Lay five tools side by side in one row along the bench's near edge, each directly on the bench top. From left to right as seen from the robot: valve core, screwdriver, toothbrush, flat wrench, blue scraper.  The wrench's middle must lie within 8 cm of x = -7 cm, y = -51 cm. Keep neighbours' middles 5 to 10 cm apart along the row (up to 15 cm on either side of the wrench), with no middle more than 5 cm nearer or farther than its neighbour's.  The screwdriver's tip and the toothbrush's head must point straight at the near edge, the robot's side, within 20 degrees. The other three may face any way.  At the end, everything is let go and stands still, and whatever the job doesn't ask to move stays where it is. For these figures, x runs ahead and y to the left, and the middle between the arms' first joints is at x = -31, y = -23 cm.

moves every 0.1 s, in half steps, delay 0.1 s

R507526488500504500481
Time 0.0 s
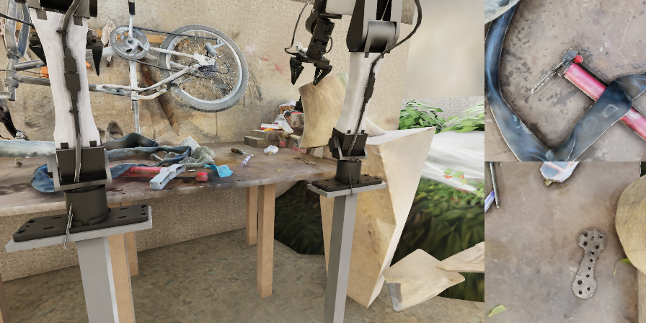C513 R558475478481588544592501538094 L395476410481588544591499542094

R517554477498506499481
R516546479500506500489
R518536483509508501500
R521534489513510501500
R526556481512514500500
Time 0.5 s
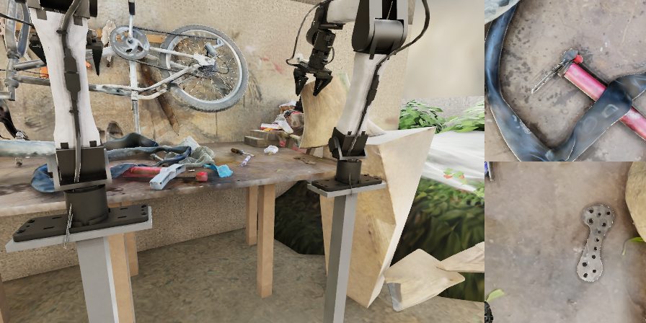C513 R560486472482591538593503537076 L395476410481588544591499542094

R520534491512512500500
R521534497512512500500
R524538496513514501500
R528558485509516501500
R522538491509514501500
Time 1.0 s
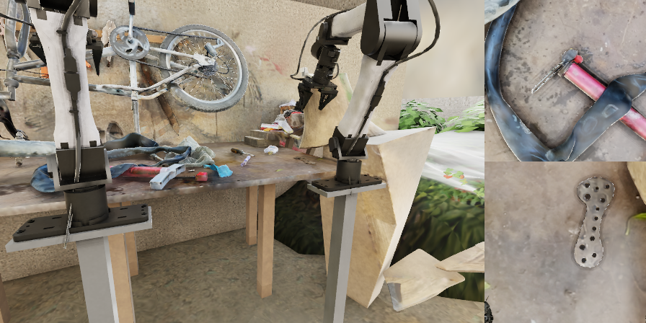C513 R564499466485591538595502532076 L395476410481588544591499542094

R521534497512514500500
R523544498512516500500
R526562488510518499500
R520540494510514499500
R519540507512514500500
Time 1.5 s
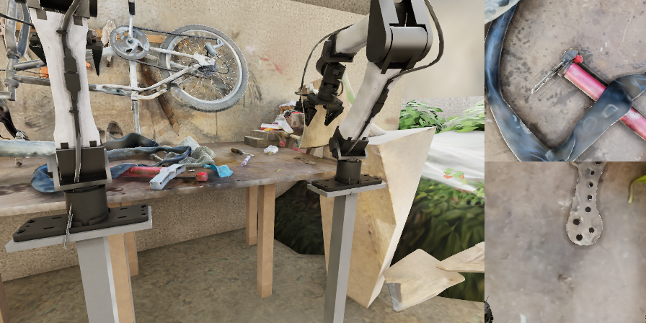C513 R568513460488592538597502526076 L395476410481588544591499542094

R518548516512514500500
R518562513510516499500
R515546514510514499500
R511528528514512500500
R506518535516510501500
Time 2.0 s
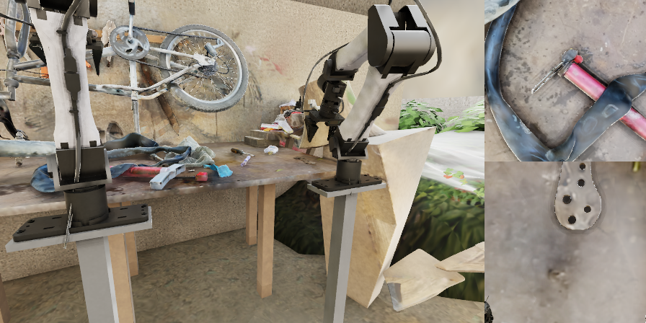C513 R570526458491592537598502521076 L395476410481588544591499542094

R505520534513508501500
R504518531511506502500
R504514528509506501500
R505510527509506501500
R504512524509506501500
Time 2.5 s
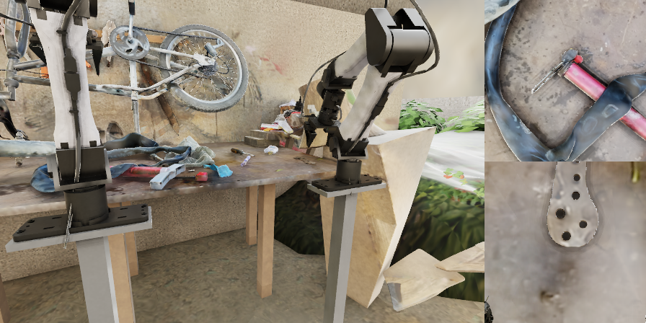C513 R570531462491591541598501520076 L395476410481588544591499542094

R503512521507506500500
R503510521507506500500
R503508518507506500500
R504502517506506501500
R503498514506506501500
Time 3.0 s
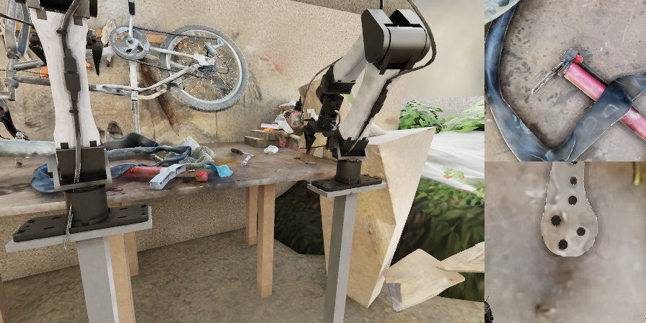C513 R570534463491591541598501518076 L395476410481588544591499542094

R503496514504504500500
R503496511504504500500
R501496510504504500500
R502494508504504500500
R501496506
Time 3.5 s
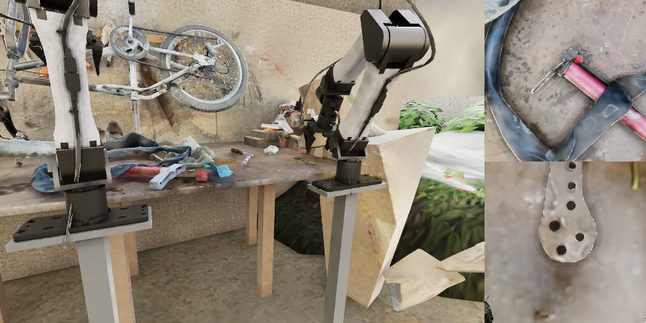C513 R570534464492590542598501517076 L395476410481588544591499542094

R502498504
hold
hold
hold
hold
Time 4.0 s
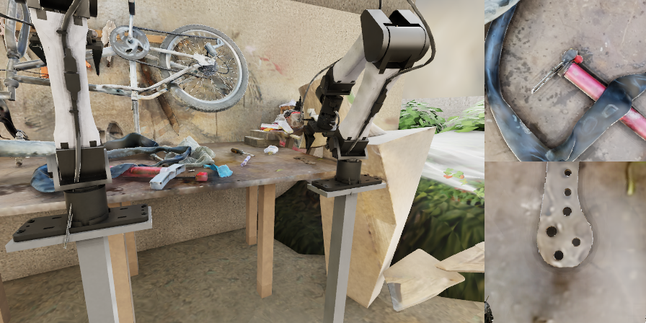C513 R570534465492590543599501516076 L395476410481588544591499542094

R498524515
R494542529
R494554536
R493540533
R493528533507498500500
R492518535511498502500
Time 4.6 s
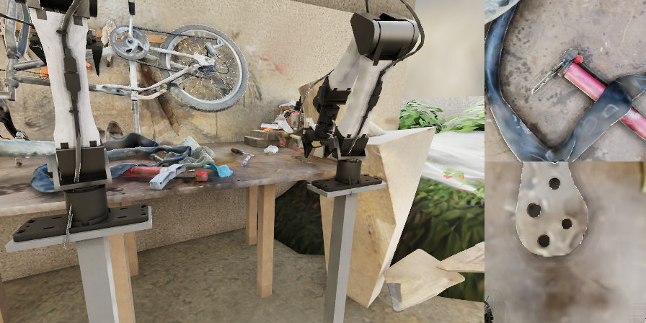C513 R570542468493591540599501515076 L395476410481588544591499542094

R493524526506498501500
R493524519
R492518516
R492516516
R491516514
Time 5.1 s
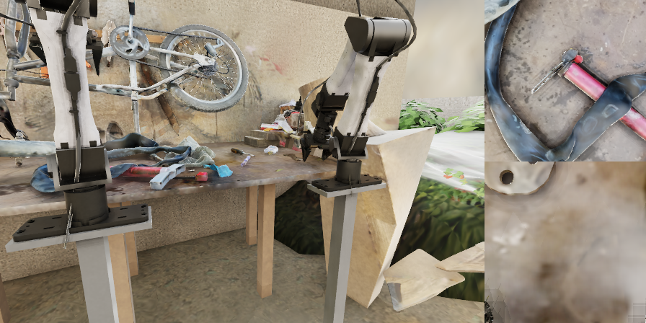C513 R570546473493590543599501515076 L395476410481588544591499542094

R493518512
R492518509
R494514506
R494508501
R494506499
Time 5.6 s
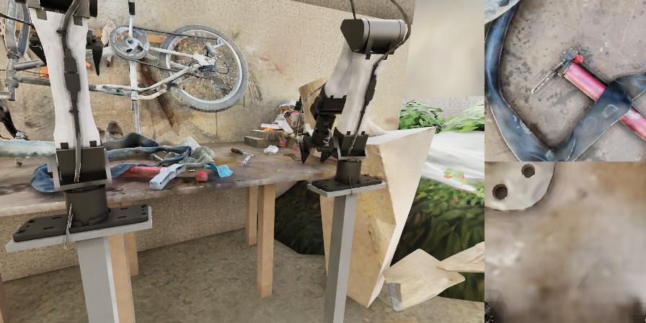C513 R570548475493589544599501515076 L395476410481588544591499542094

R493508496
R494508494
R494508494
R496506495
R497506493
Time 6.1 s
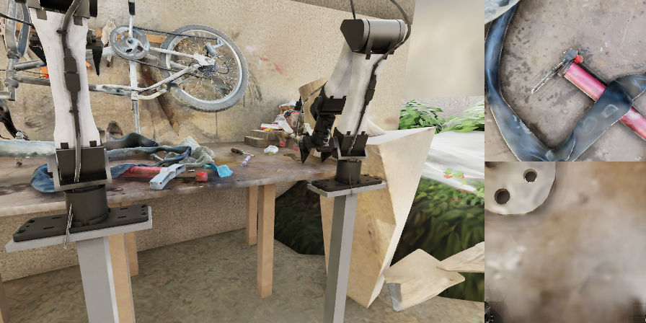C513 R569548475492589545599501515076 L395476410481588544591499542094

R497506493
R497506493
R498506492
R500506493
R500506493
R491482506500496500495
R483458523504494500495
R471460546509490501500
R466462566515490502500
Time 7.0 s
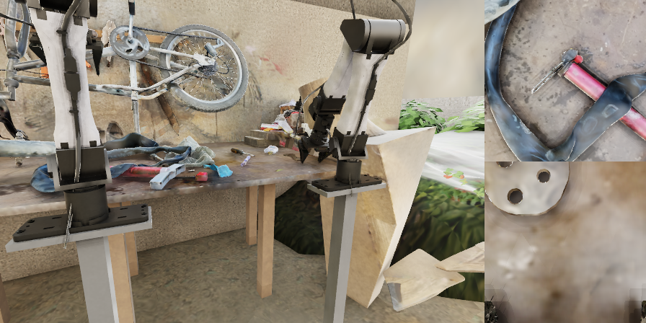C513 R568547476491589544598501518071 L395476410481588544591499542094

R466472573517490503500
R469470575521492504500
R478464569523494505500
R482472559521496504500
R487480555518498504500
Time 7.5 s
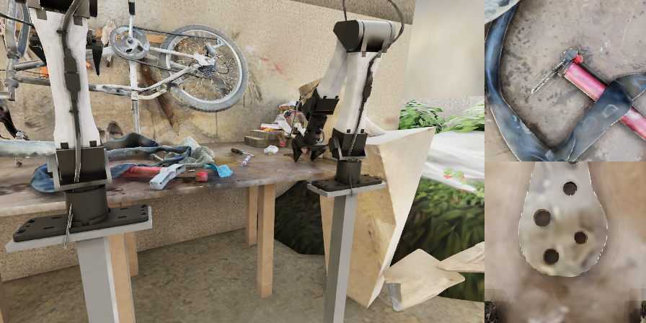C513 R563548482489588546597500524071 L395476410481588544591499542094

R486484553517496503500
R488488545512498503500
R491492537511498502500
R491498532509498501500
R494502529506498501500
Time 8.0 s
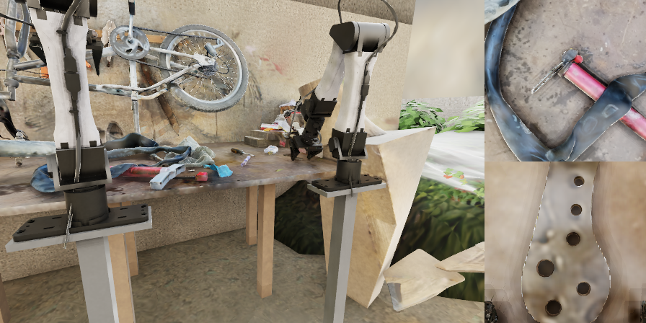C513 R561548488486585551597501525071 L395476410481588544591499542094

R495504523
R497504512
R499504506
R500504500
R500506500
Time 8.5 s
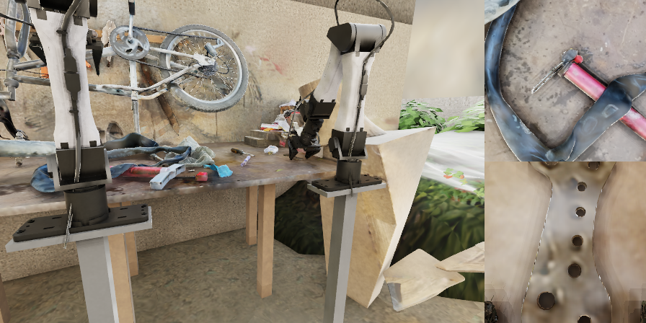C513 R560548491485582555597501525071 L395476410481588544591499542094

R500504500
R500504500
R500504500
R500506500
R500504500495498497492
R500502500495498497492
R501502498495498497460
R502502497494500499460
R503502495494500499460
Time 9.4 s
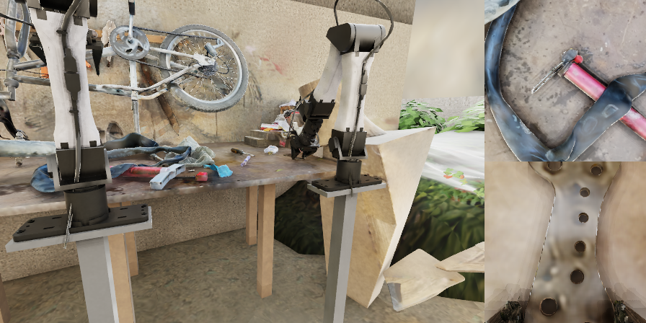C513 R560548492485582555597501526045 L395476410481588544591499542094

R503502495494500499460
R503502495494498499460
R502502497497498498460
R502474497
R503448495
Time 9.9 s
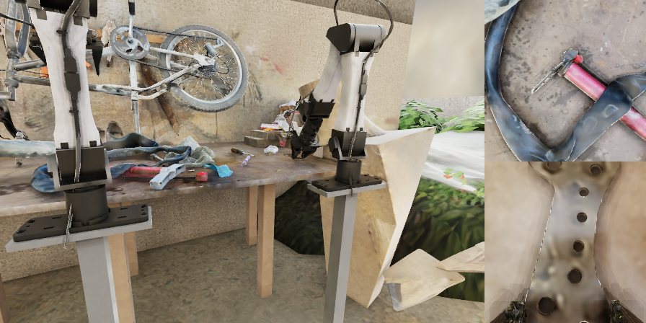C513 R560548492485583554597501526043 L395476410481588544591499542094

R494422468498492499490
R486400447503488499490
R476406437509486501490
R468424438513486501490
R468450438512488503490
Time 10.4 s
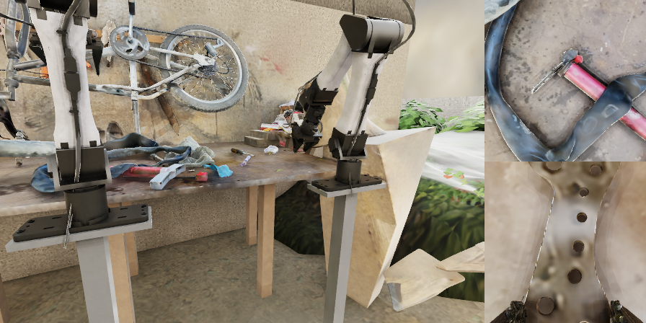C513 R558538482484586548595501531043 L395476410481588544591499542094

R474476429509492501490
R478490422508494503490
R479492428510496504490
R480490431511498505490
R478492434511500505490
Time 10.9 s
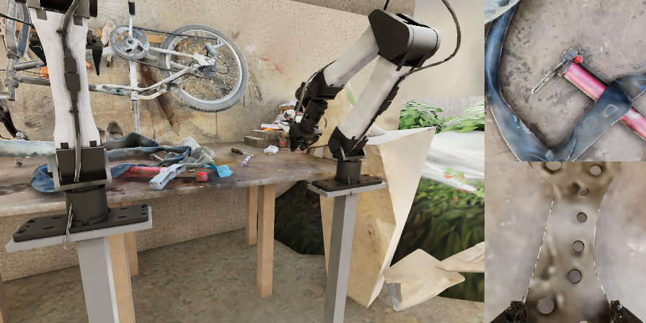C513 R552535464479587545591501542043 L395476410481588544591499542094

R478494437511502505490
R482510442510504506490
R488522452510508506490
R492526464510510506490
R491518480512510507490
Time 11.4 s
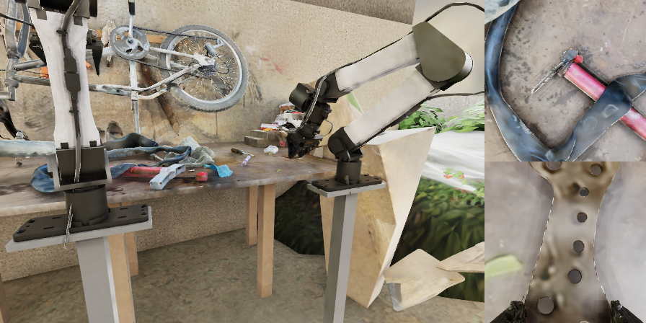C513 R547539448476587543586499550043 L395476410481588544591499542094

R493512500514512511490
R493510515516514512490
R493510522515512514490
R484502525518510516490
R480498528517508518490
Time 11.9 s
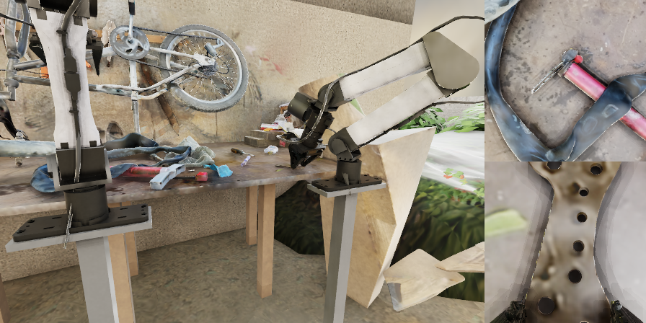C513 R548545443478588542587498550043 L395476410481588544591499542094

R482502524516506515490
R483504523515506514490
R486508519513504513490
R488506516511504512490
R490504512508504510490
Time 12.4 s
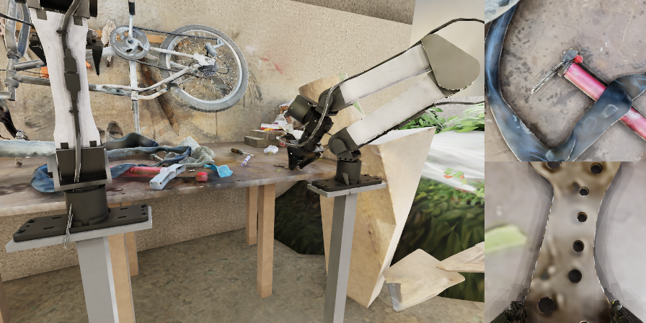C513 R547547445476586546587498549043 L395476410481588544591499542094

R491502511506504509490
R492502509506504509490
R494502510506504509490
R494502510507504507490
R495500508506504506490
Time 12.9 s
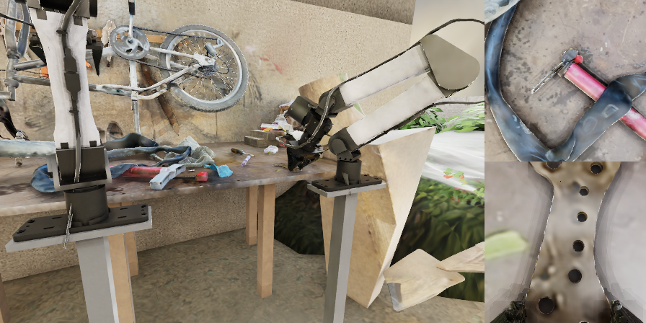C513 R546547445475585547588499548043 L395476410481588544591499542094

R496498507504502505490
R497496505
R498496503
R498496503
R498496503
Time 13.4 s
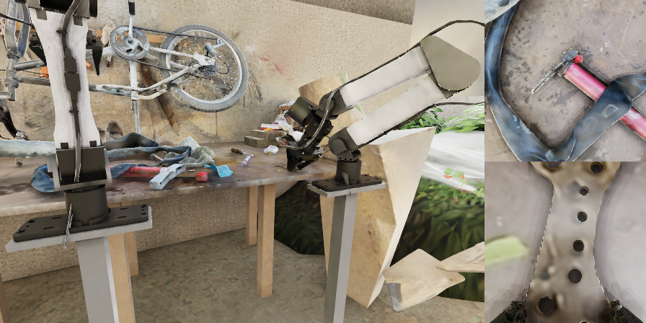C513 R546548445474584548588500548043 L395476410481588544591499542094

R498496503
R498496503
R498496503
R498496503
R498496503
R498496503
R496496502
R498496503
R498496503
R496496502
R499496502
R498496503
R498496503
hold
R496496502
R497496501
R496496502502500501519
R497496501502500501519
R499468494500502500517
